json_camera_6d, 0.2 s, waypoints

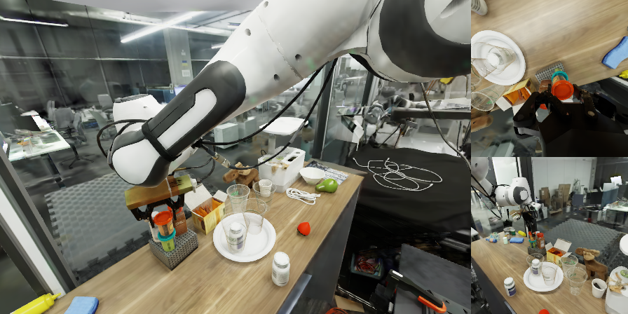R -206 180 554, 1 87 49, -89 23 -40, 51. Camera 541, -5 -92 -40
{"arm": {"position": [-0.206, 0.180, 0.554], "rotation": [0.455, 0.430, -0.779, -0.890, 0.226, -0.395], "gripper": 0.051}}

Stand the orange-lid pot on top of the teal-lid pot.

{"arm": {"position": [-0.205, 0.184, 0.554], "rotation": [0.455, 0.422, -0.784, -0.890, 0.225, -0.396], "gripper": 0.017}}
